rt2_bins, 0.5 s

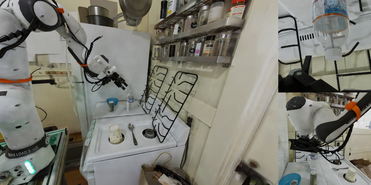R 561 268 230, 64 -38 -67, 55 83 5, 87. Camera 259 -533 483, 45 83 -32, 89 -46 6

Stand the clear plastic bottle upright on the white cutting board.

0 128 127 128 128 128 128 0
